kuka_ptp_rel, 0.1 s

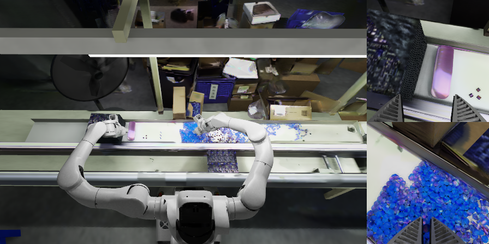R joints 31 -28 -126 -83 118 -33 -13, 639 -44 58, 38 26 -89, 58 -81 1, 9. L joints -67 88 141 -103 -127 50 43, 552 471 186, 46 10 -88, 20 -98 -1, 71. Camera -174 41 1381, 56 0 -83, 0 -100 0

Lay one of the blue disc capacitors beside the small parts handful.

R: PTP_REL {A1 -0.95, A2 3.77, A3 0.64, A4 3.34, A5 -0.55, A6 -0.29, A7 1.34}
R: GRIP(5.4)
L: GRIP(71.8)
